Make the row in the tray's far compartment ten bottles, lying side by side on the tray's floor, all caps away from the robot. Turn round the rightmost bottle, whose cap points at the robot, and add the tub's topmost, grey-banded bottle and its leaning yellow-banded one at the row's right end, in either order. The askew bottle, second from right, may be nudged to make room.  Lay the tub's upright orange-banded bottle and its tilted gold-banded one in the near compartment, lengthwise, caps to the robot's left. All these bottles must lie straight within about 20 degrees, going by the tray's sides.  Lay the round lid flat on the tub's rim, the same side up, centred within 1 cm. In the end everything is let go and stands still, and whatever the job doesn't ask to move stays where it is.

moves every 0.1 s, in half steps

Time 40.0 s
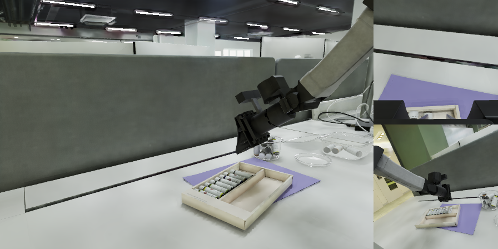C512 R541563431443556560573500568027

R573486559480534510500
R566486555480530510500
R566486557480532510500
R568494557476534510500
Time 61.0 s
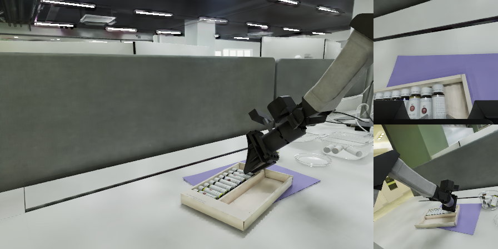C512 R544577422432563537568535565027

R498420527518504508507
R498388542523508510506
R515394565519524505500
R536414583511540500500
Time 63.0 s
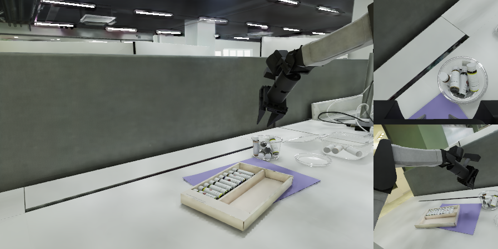C512 R566548458483573566596528494034

R549548541494532490500
R546546540496528491500
R543542537498526490500
R540540536501524491500
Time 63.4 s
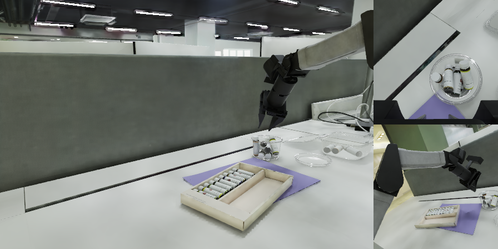C512 R568552459490576564596525485034

R537538537503522490500
R534538536503520492500
R531532535503518492500
R529526534504516494500
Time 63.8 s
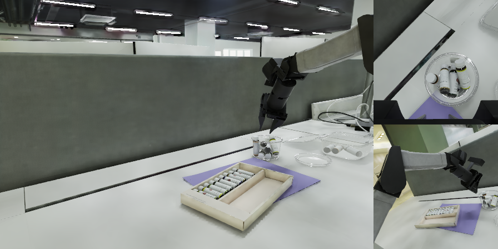C512 R569554459493577563595524481034

R528520532506514493500
R526518533506512493500
R526520533506510493500
R526520533506510493500
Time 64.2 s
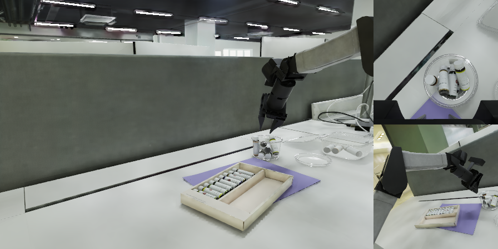C512 R569555460495577564595524479034

R524518527504510494500
R521512520505508496500
R513500516506504498500
R504490511
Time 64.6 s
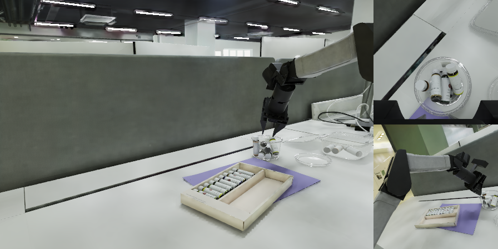C512 R573558462500577564595521476034

R497490508
R493492505
R494494502
R496496500
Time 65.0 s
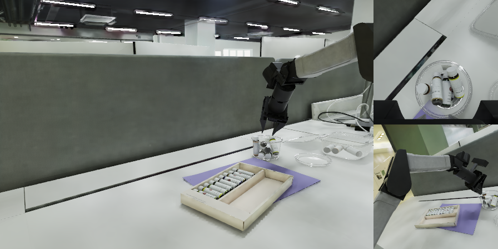C512 R573557464500575566595522476034

R497498497
R497498497
R496500495
R496500495
R498500494
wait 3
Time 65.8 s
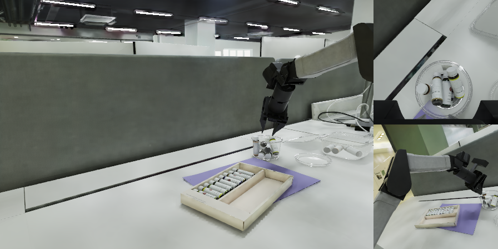C512 R573558464500575566595521476034

hold
R497494499
R498492501
R498492501
R501502513
R501514523503500497500
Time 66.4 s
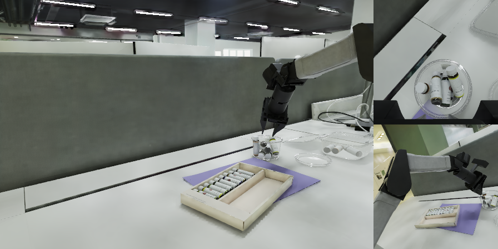C512 R573558464500575566595521476034

R501524534505498496500
R499540539506498493500
R501558534501498493500
R503560524500500494500
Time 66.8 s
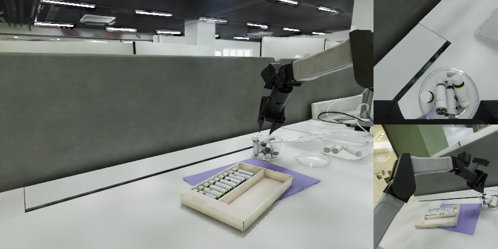C512 R572559468499573568595522479034

R503552518500500494500
R500540517
R499536518
R496542517
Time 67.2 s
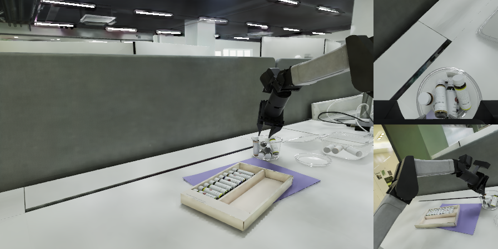C512 R571562469499573569596521479034

R499540513
R501542513498502494500
R500540511496502495500
R502536510496502495500
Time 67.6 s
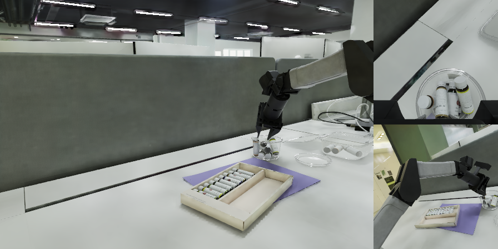C512 R571563471499572569596521480034

R503538503493502494500
R505538496493502492500
R506540493491502493500
R507542491491502493500
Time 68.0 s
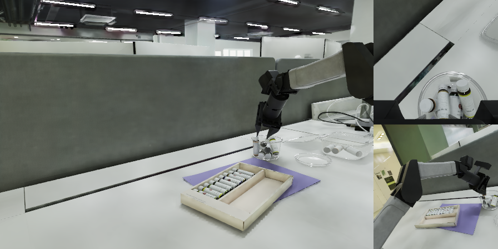C512 R571563472499571570596522480034

R507542491491502493500
R507538491491502493500
R503526492494502496500
R500510496
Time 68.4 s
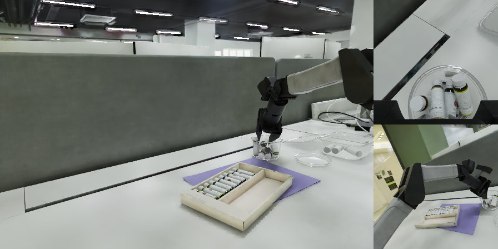C512 R572569471502575567596518478034

R498494501
R496490501
R496490501
R496492501
R497492503
R499492503
R499492503
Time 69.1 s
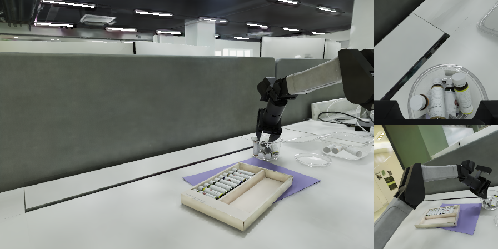C512 R572569470502575567596517478034

R499492503
R499490503
R500490500
R500490500
R500490500
R500490500
R500490500
R500492500
R500492500
R500492500
R500492500500500500493
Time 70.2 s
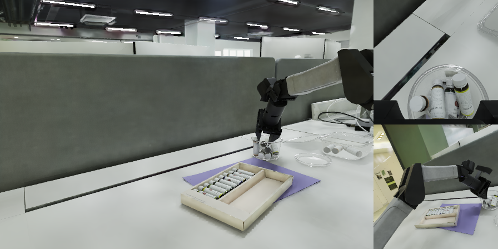C512 R572570471502574567596518478031

R500492500500500500493
R500492500500500500487
R498492501500500500487
R498492501500500500488
